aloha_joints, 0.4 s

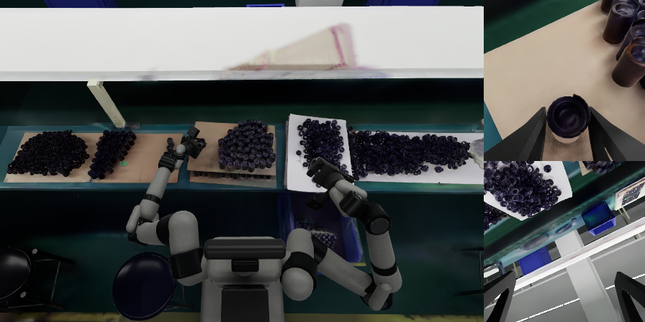R joints 42 70 126 -141 28 -38 -90, 275 -266 422, 79 -3 -61, 34 85 40, 89. L joints -14 43 -13 -102 29 30 -29, 588 187 93, 64 -56 -53, -65 -76 0, 36. Camera -117 17 1197, 48 -2 -88, -2 -100 1
[-0.236, 0.746, -0.228, -1.784, 0.502, 0.523, -0.508, 0.40, 0.740, 1.214, 2.197, -2.457, 0.492, -0.671, -1.565, 0.99]

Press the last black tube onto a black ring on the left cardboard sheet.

[-0.241, 0.754, -0.222, -1.799, 0.513, 0.539, -0.505, 0.00, 0.737, 1.221, 2.200, -2.454, 0.497, -0.664, -1.571, 0.99]
